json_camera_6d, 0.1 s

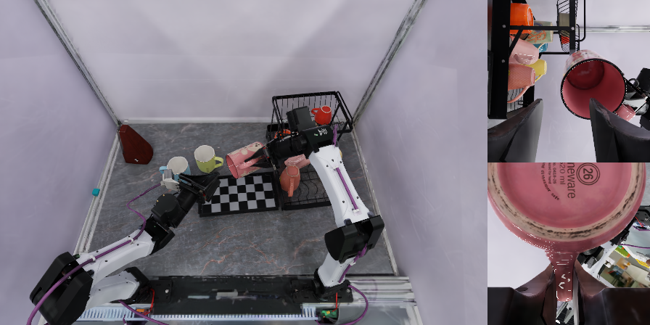R 21 -4 788, -75 22 63, 39 91 15, 13. L -94 52 842, 49 -72 49, 3 -55 -83, 48. Camera 981, 0 -53 -85
{"right": {"position": [0.021, -0.004, 0.788], "rotation": [0.537, -0.360, 0.763, 0.393, 0.907, 0.152], "gripper": 0.013}, "left": {"position": [-0.094, 0.052, 0.842], "rotation": [-0.871, -0.422, 0.252, 0.025, -0.551, -0.834], "gripper": 0.048}}

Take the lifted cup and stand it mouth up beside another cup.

{"right": {"position": [0.022, -0.005, 0.781], "rotation": [0.530, -0.375, 0.761, 0.392, 0.904, 0.172], "gripper": 0.000}, "left": {"position": [-0.094, 0.052, 0.842], "rotation": [-0.871, -0.423, 0.250, 0.027, -0.550, -0.835], "gripper": 0.048}}
